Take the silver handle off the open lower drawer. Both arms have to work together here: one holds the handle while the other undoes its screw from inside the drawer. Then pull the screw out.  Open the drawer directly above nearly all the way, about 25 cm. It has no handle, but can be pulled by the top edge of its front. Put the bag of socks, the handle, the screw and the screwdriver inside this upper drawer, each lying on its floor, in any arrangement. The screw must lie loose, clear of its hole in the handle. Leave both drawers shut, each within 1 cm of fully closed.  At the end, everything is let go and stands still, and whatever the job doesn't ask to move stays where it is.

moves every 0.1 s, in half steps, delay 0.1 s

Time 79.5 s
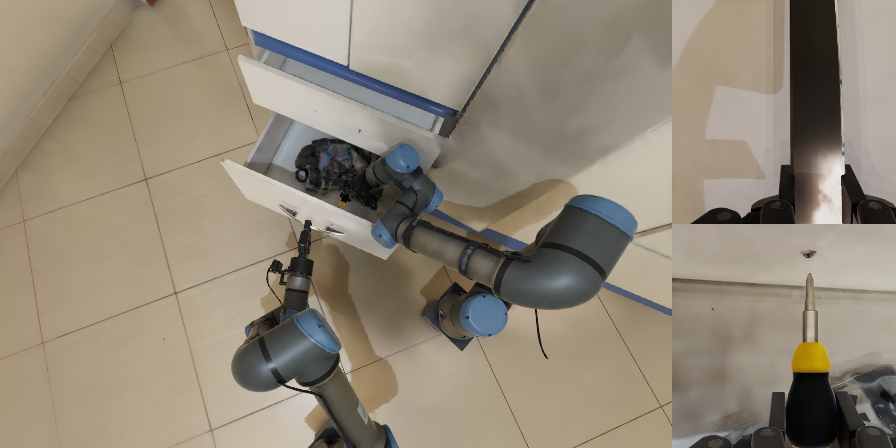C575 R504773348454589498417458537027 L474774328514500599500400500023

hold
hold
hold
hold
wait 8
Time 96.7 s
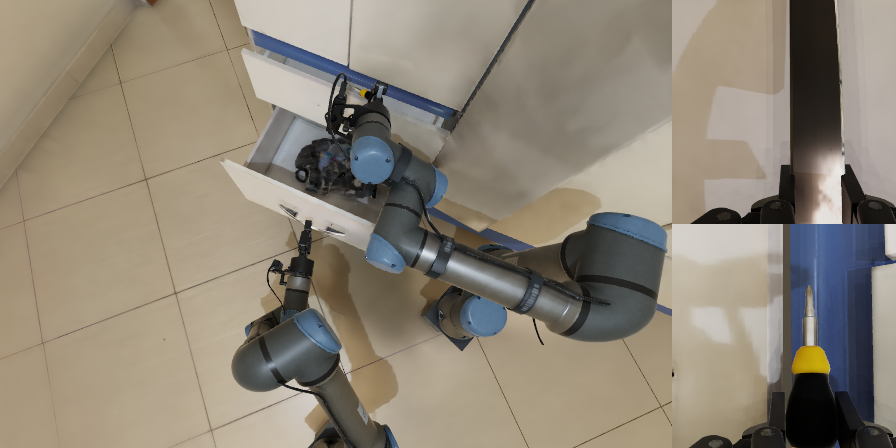C575 R519685382509556583524418552027 L474774328514500599500400500023

R506500513508498497490
R506500513508498497490
R506500509506498499490
R503502508
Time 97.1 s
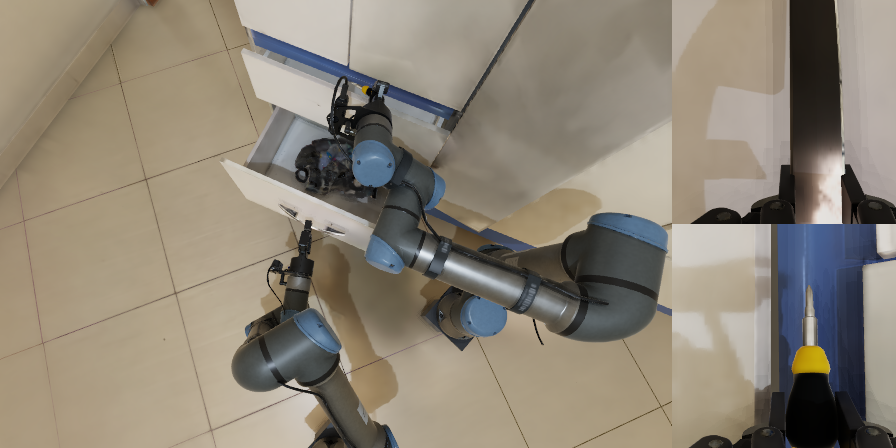C575 R520685384509552585522416549027 L474774328514500599500400500023

R503502508
R504500510
R503502508
R503502508
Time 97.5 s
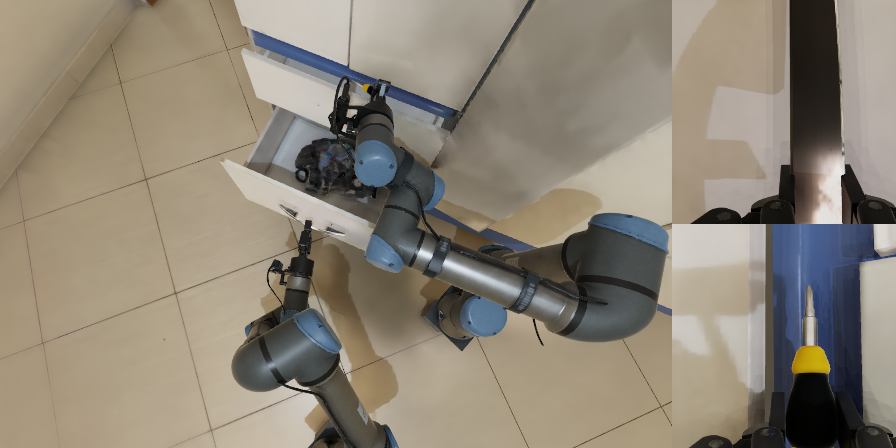C575 R521685385509551586522415548027 L474774328514500599500400500023

R501502506
R501504506
R501504504
R501504504
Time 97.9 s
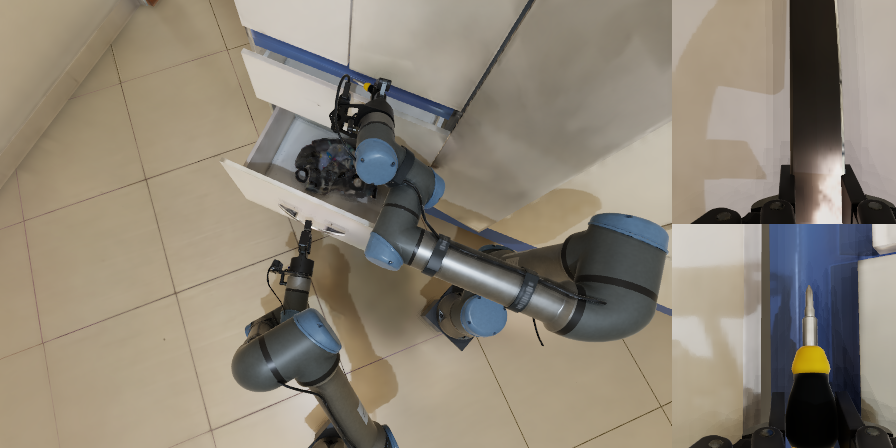C575 R522685386509551586522415548027 L474774328514500599500400500023

R501504504
R501506506
R501506506
R501506504
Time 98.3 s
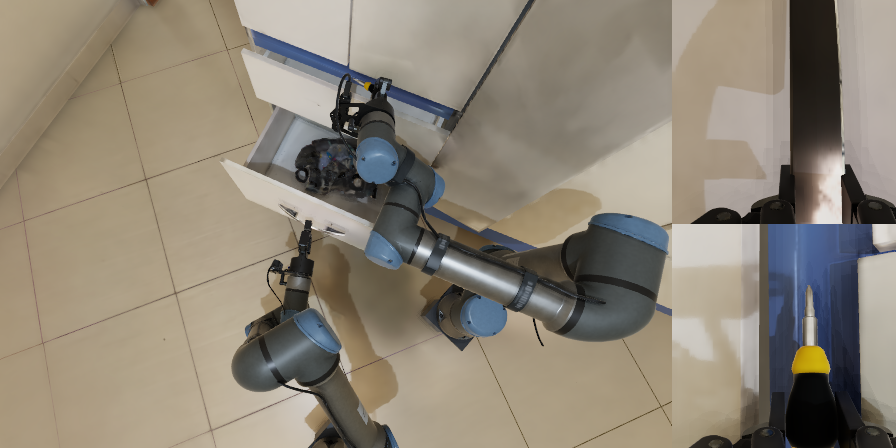C575 R522685387509551586522415548027 L474774328514500599500400500023

R501504504
R501506504
R501506504
R501506504
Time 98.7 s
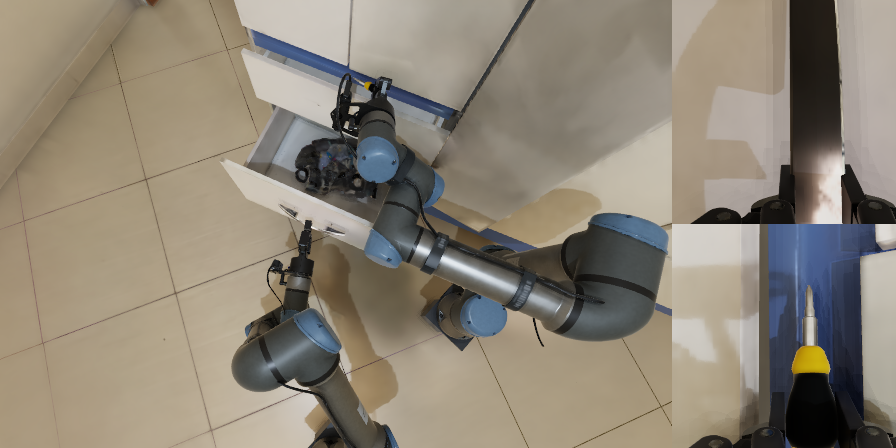C575 R522686387509551586522415548027 L474774328514500599500400500023

R500504502
R500504502
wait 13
R498502498
R497504496
R497504494
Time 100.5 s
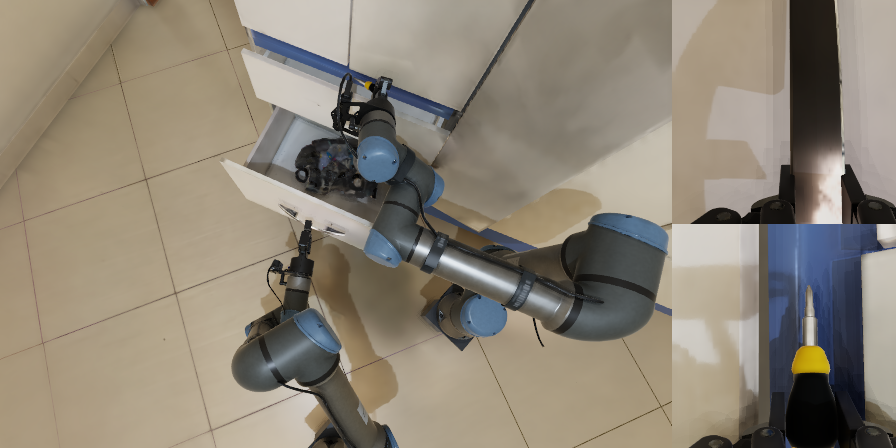C575 R522686387509551586522415548027 L474774328514500599500400500023

R497504494
R497504494
R497504494
R497504492
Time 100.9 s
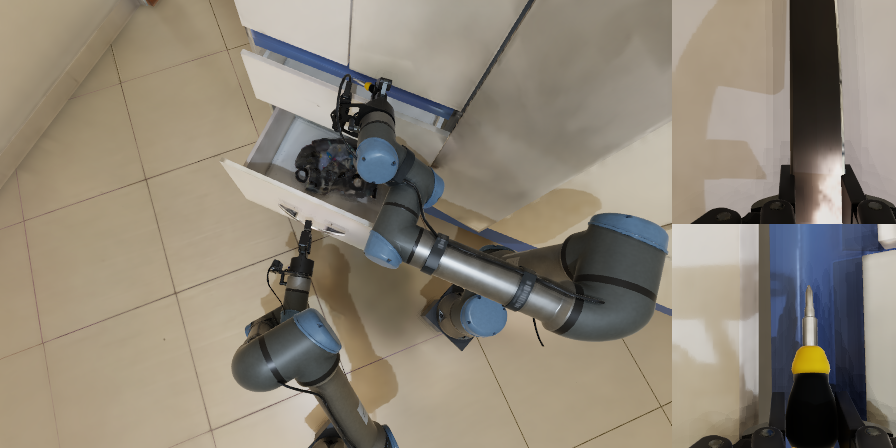C575 R522686387509551586523415548027 L474774328514500599500400500023

R497504494
R497504496
R498504498
R498504498
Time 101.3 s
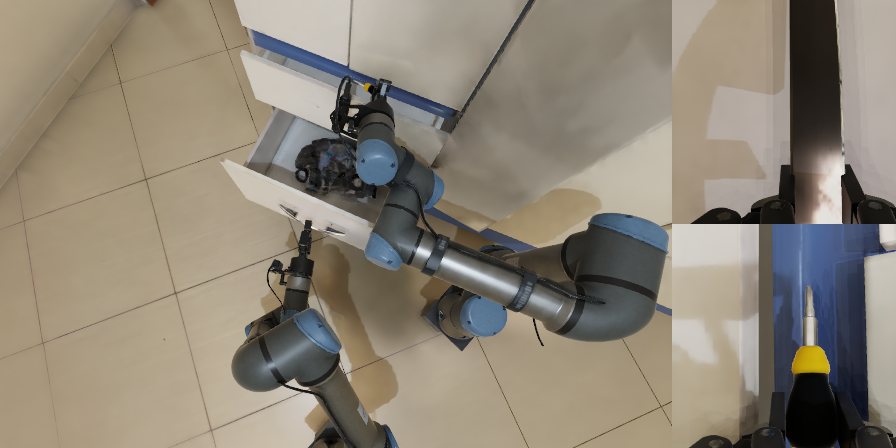C575 R522686386509551586523415548027 L474774328514500599500400500023

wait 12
R497504494
R494502489
R492504485
R492504485
R494504487
R494502489
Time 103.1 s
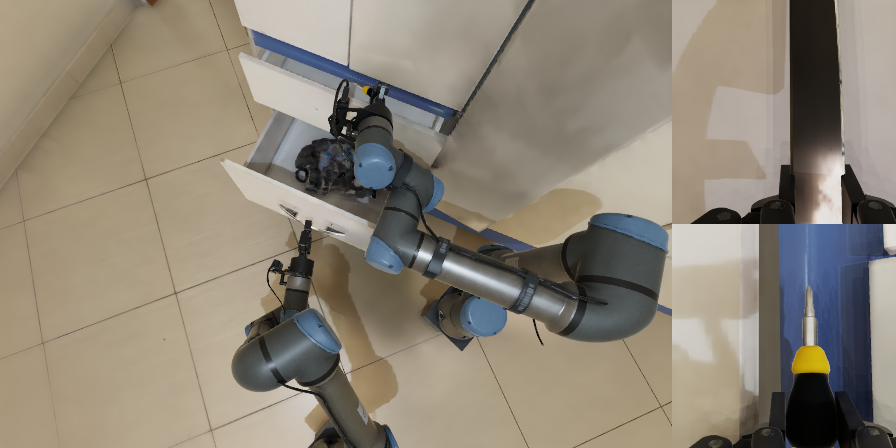C575 R521686384509551586523415548027 L474774328514500599500400500023

R494504491
R494504491
R494504491
R494502491
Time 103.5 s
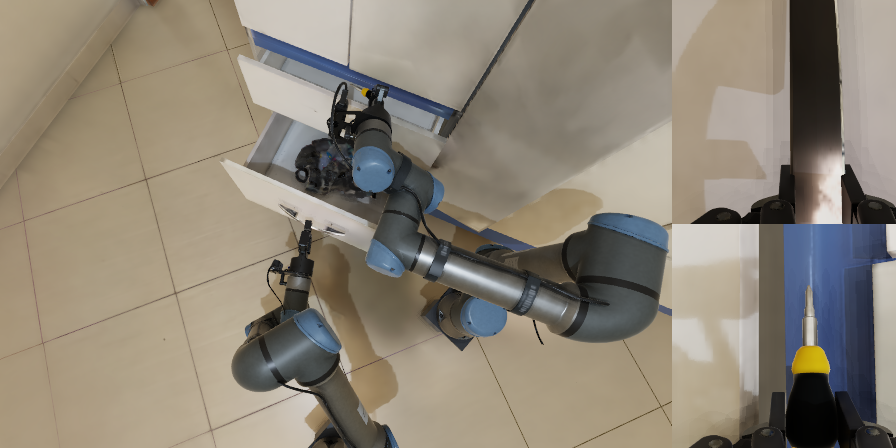C575 R520686382509551586523415548027 L474774328514500599500400500023

R494502491
R495504493
R497504494
R497504494
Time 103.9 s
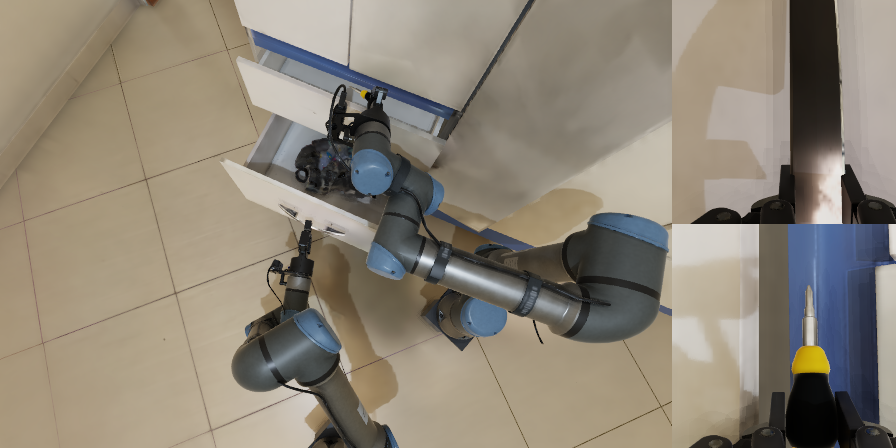C575 R519686381509551586522415548027 L474774328514500599500400500023

R495504493
R495502493
R497504492
R497504492
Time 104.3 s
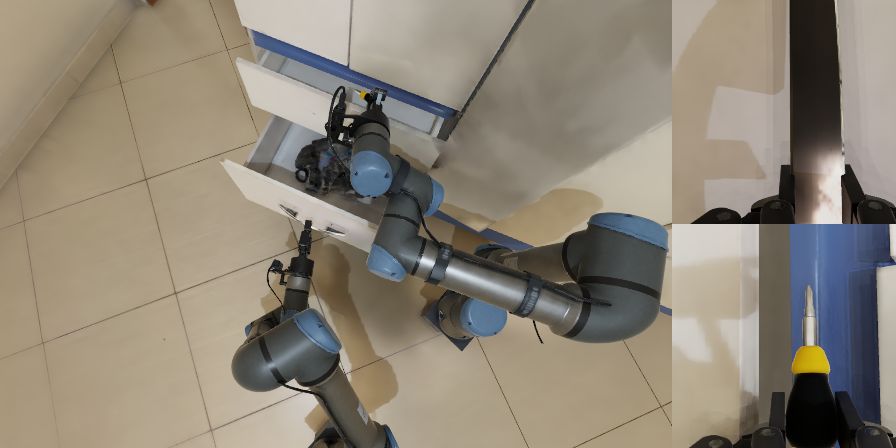C575 R519686380509551586522415548027 L474774328514500599500400500023

R497504492
R497504494
R495504495
R497504494
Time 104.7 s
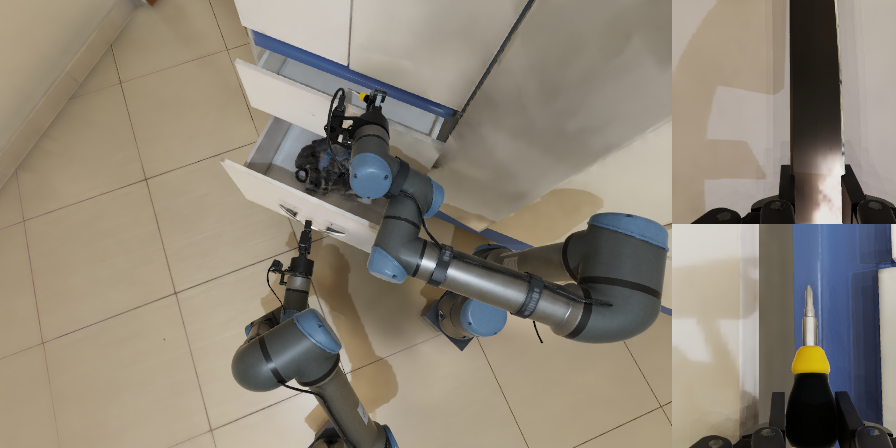C575 R519686379509551586523415548027 L474774328514500599500400500023

R497504494
R497504496
hold
hold
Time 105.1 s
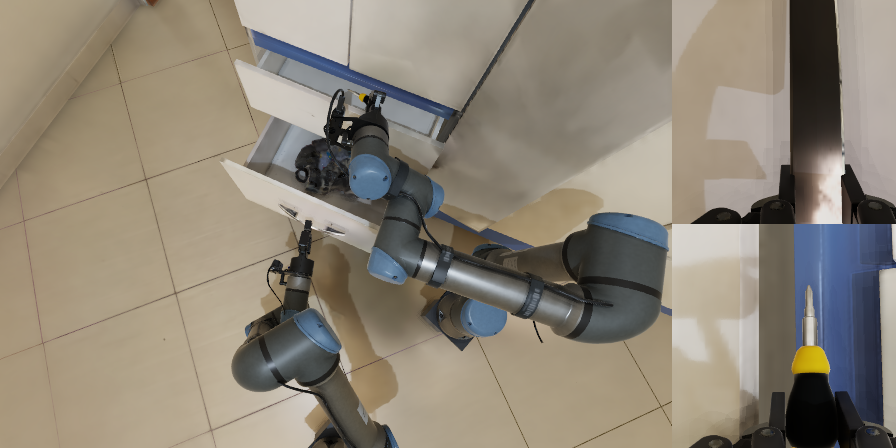C575 R518686379509551586523415548027 L474774328514500599500400500023

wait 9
R501496504496502499490
R503488508491506497490
R506490513481512497490
R508496515475518498490
R508502515469520497490
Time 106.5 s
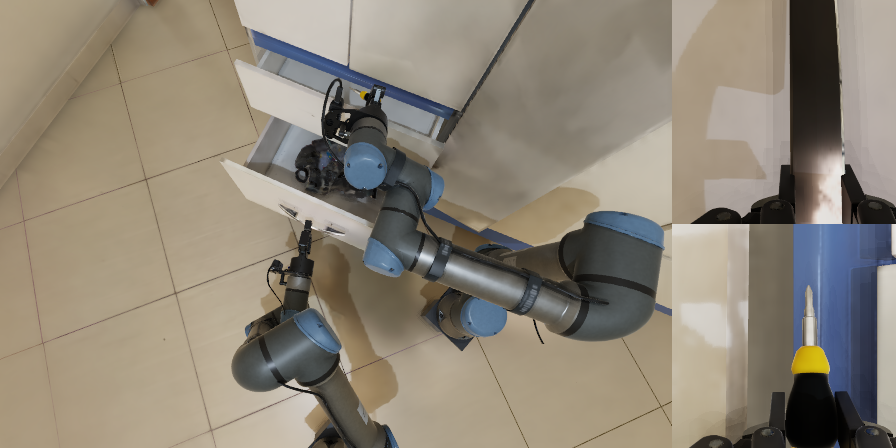C575 R519685381515559579524420555027 L474774328514500599500400500023

R508502515469522497490
R508504515471520496490
R508508515471520496490
R506516511483512497490
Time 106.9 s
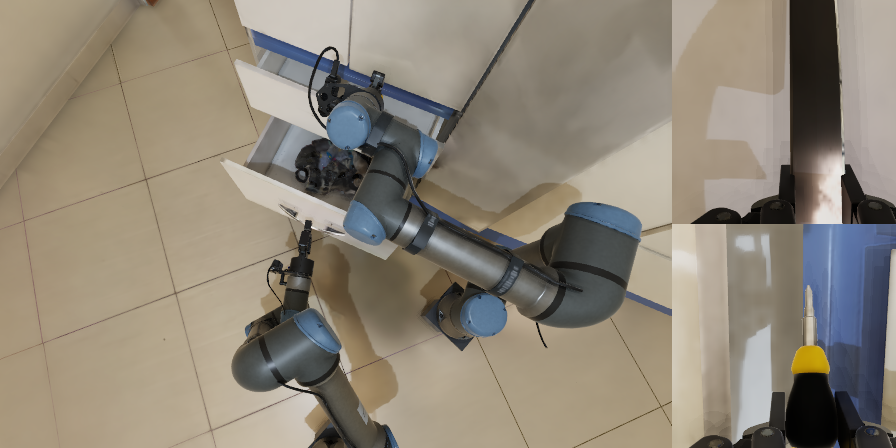C575 R521686383525571566529430565027 L474774328514500599500400500023

R503520508492506499490
R497516492
R491502481
R487496472
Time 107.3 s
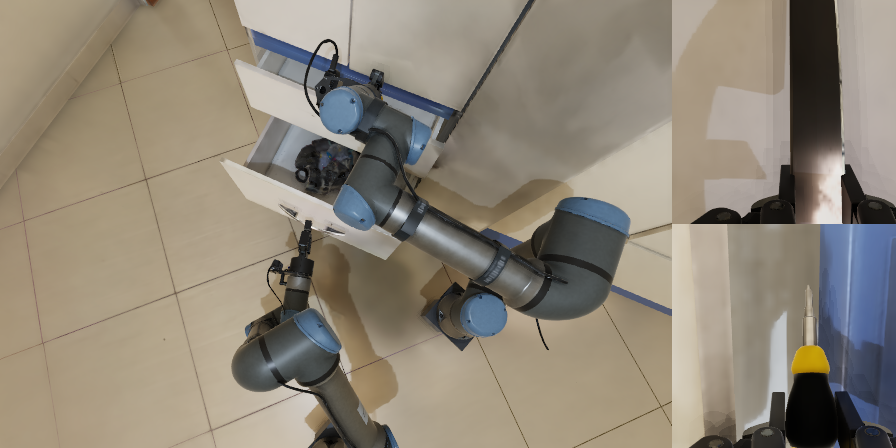C575 R521690383529575560531433568027 L474774328514500599500400500023

R487496472
R487498472
R485498470
R485498470
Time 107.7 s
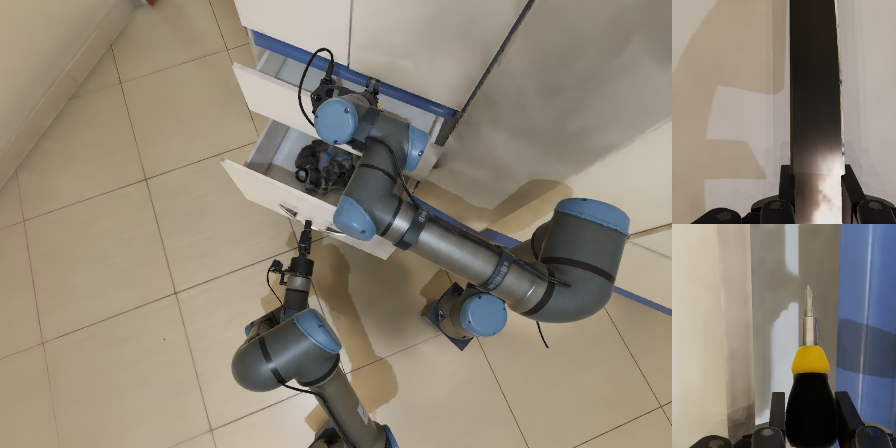C575 R518689378529574560531433568027 L474774328514500599500400500023

R485498468
R485498468
R485498468
R485498468
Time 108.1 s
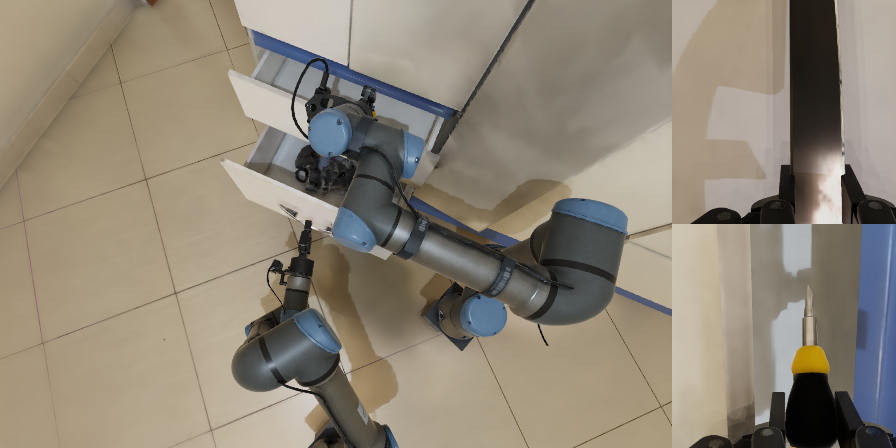C575 R516689372529574560531433568027 L474774328514500599500400500023

R488498476
R488498474
R488498474
R485498468
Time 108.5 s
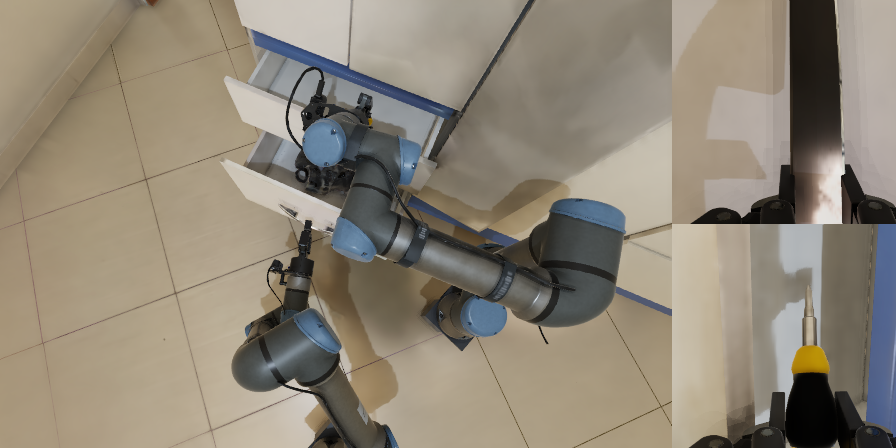C575 R514690367529574560531433568027 L474774328514500599500400500023

R485498468
R485498468
R485496468
R487496470
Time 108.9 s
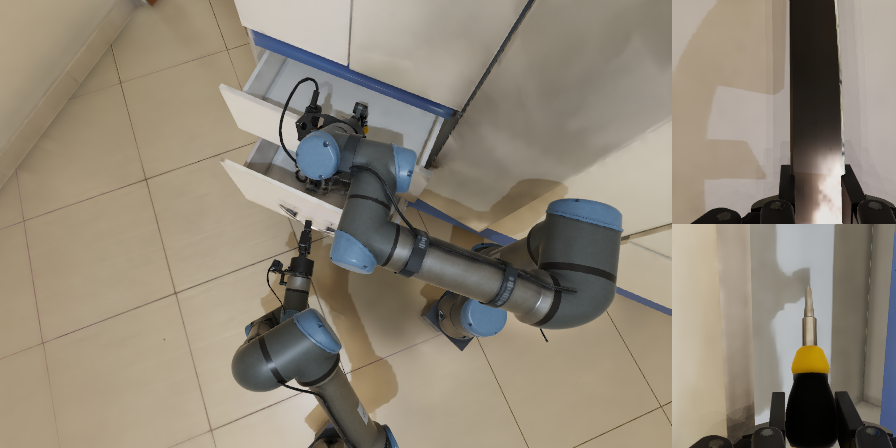C575 R511690363529574560531433567027 L474774328514500599500400500023

R488496474
R488496474
R487496472
R485498468
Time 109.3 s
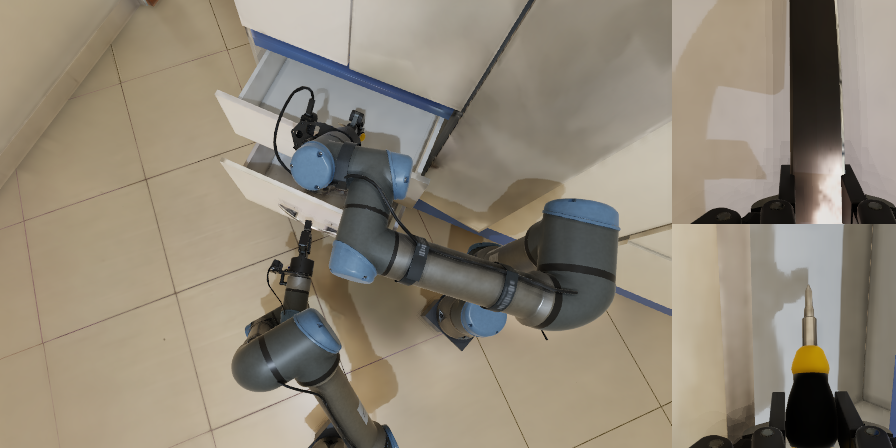C575 R509690357529574560531433568027 L474774328514500599500400500023

R485498470
R485498468
R485496468
R485496468
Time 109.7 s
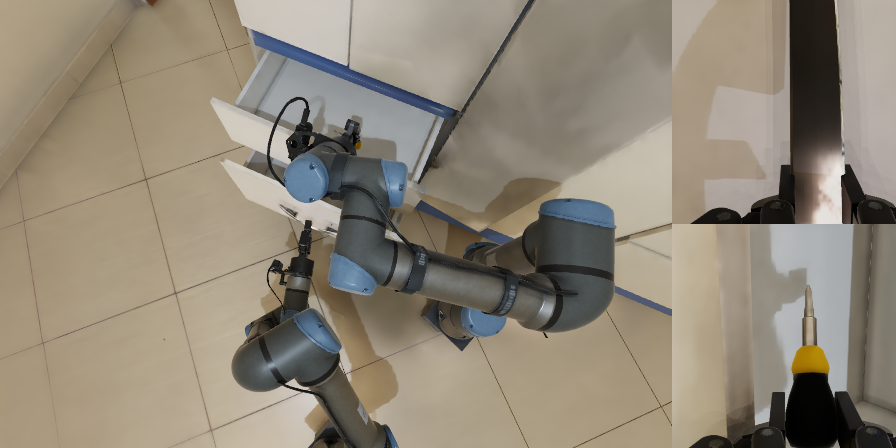C575 R507690352529574560531433567027 L474774328514500599500400500023

R488496476
R486498474
R486498474
R483500468
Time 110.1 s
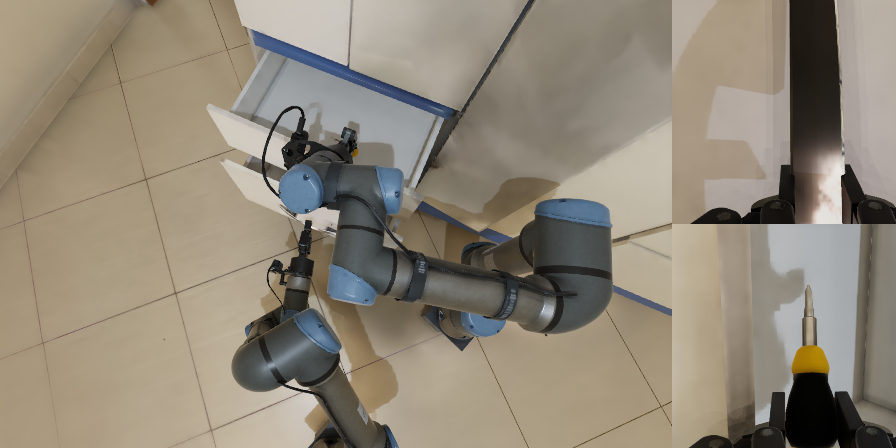C575 R505689348529574560531433567027 L474774328514500599500400500023

R485500470
R483500468
R485498468
R483498468
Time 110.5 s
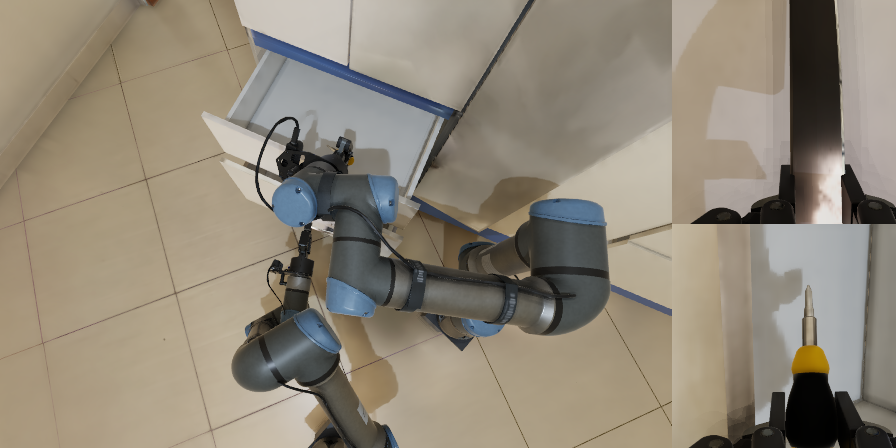C575 R502689342529574560531433567027 L474774328514500599500400500023

R486498474
R486500476
R488500476
R488500474
